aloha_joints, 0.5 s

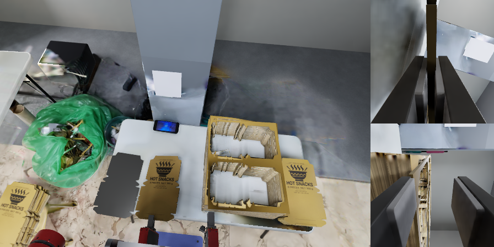R joints 50 -128 83 82 149 -41 -101, 243 -159 231, 100 7 -1, 1 0 100, 30. L joints -56 -109 141 -42 142 85 121, 221 134 77, 99 4 -11, 9 29 95, 4. Camera 77 -28 1398, 49 3 -87, 10 -99 2
[-0.980, -1.898, 2.456, -0.726, 2.472, 1.479, 2.106, 0.06, 0.876, -2.229, 1.446, 1.434, 2.602, -0.723, -1.771, 0.38]

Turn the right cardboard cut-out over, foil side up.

[-0.984, -1.853, 2.504, -0.863, 2.428, 1.404, 1.908, 0.00, 0.876, -2.229, 1.446, 1.434, 2.602, -0.723, -1.771, 0.39]
